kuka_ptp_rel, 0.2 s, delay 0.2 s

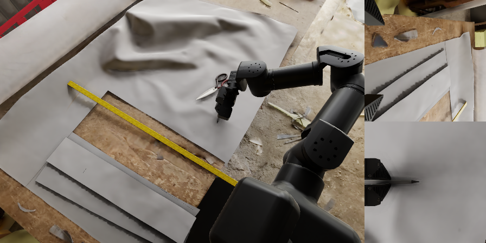R joints -92 -100 121 -120 9 10 63, 290 -441 18, 1 0 -100, 97 23 1, 7. L joints 30 16 37 -150 15 64 -36, 370 335 127, 78 -23 -59, -26 -97 3, 108. Camera 190 51 1034, 21 -31 -93, -84 -55 0

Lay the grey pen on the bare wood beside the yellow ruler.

R: PTP_REL {A1 -1.89, A2 -0.54, A3 -2.48, A4 -4.60, A5 -2.07, A6 6.63, A7 4.35}
R: GRIP(0.0)
